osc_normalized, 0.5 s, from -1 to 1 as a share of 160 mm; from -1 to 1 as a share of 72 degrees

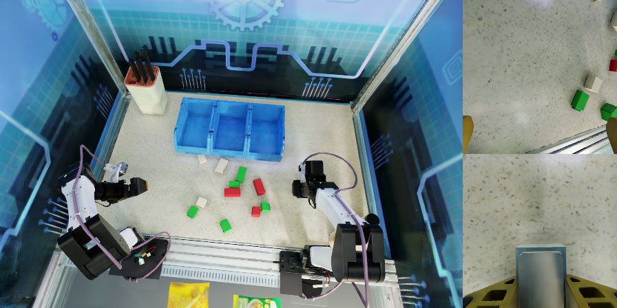R 276 -289 31, 36 1 -93, 4 -100 1, 31. L 180 329 119, 32 -52 -80, 13 -81 57, 96. Camera -84 -30 980, 46 3 -89, 9 -100 1

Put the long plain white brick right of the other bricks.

[-0.030, 0.008, -0.105, 0.002, 0.017, 0.001, 1.00, 0.000, 0.000, 0.000, 0.000, 0.000, 0.000, -0.99]
